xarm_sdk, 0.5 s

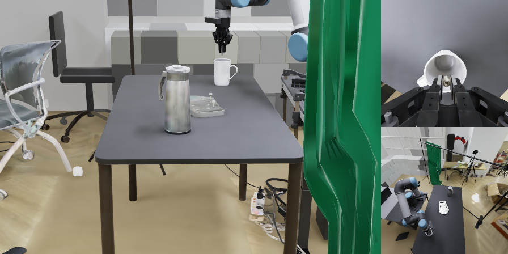R 466 -368 179, 0 0 -100, 67 -74 0, 12. Camera 418 2327 614, 7 -95 -30, -100 -8 1
arm.set_servo_cartesian([466.1, -368.1, 179.4, 179.9, 0.1, 42.0])
arm.set_gripper_position(117)

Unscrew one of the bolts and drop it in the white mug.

arm.set_servo_cartesian([465.1, -366.7, 109.2, 179.9, 0.1, 41.9])
arm.set_gripper_position(1)
